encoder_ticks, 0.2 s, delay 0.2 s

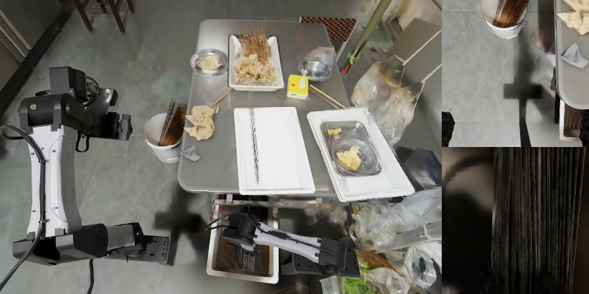R joints 73 200 86 29 23 75, 138 -104 -437, 41 -6 -91, -6 -100 3, 30. L joints 12 77 98 -84 6 11, 272 355 317, 46 0 -89, -1 -100 0, 94. Camera -89 24 865, 51 4 -86, 7 -100 0
2879,4327,3027,2373,2312,2907,30,2184,2919,3168,1087,2114,2173,94

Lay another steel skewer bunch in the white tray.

2900,4154,2845,2393,2313,2926,0,2184,2919,3168,1087,2114,2173,94
